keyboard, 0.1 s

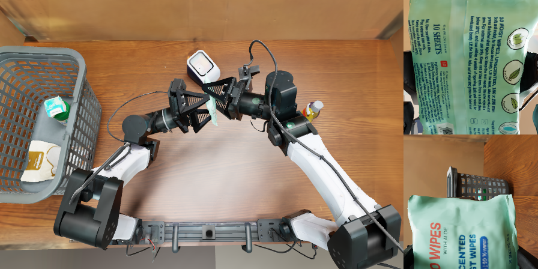R 24 593 315, -91 23 35, 24 97 -2, 71. L 20 589 280, 95 -22 21, -23 -97 3, 92. Camera 896, 0 95 33, 100 0 0

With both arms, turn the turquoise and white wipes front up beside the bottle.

R> x3
